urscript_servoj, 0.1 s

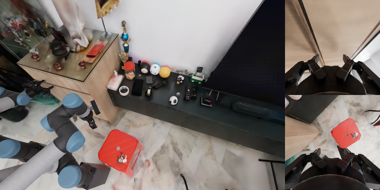R joints -204 -116 116 -90 -91 17, 332 -253 334, -1 -2 -100, -65 -76 2, 85. L joints -175 -94 127 -39 -231 89, 499 266 325, 82 -57 7, -8 0 100, 85. Camera 174 -657 1122, 50 17 -85, 32 -95 0
servoj([-3.5574, -2.0268, 2.0220, -1.5666, -1.5862, 0.2905]) # right
rq_move(0) # right
servoj([-3.0621, -1.6374, 2.2187, -0.6739, -4.0267, 1.5578]) # left
rq_move(0) # left

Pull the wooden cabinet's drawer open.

servoj([-3.0636, -1.6241, 2.2058, -0.6768, -4.0281, 1.5578]) # left
